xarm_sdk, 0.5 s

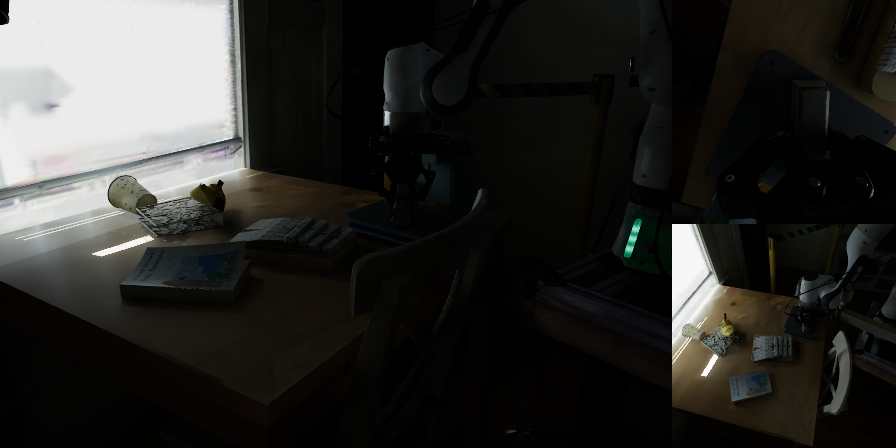R 419 253 67, -1 -1 -100, 76 65 -1, 36. Camera -438 1104 449, 75 -58 -33, -62 -79 0
arm.set_servo_cartesian([418.6, 253.1, 67.1, -179.3, -0.1, 130.6])
arm.set_gripper_position(347)

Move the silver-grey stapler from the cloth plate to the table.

arm.set_servo_cartesian([395.4, 320.1, 89.7, -179.8, -0.1, 126.1])
arm.set_gripper_position(0)
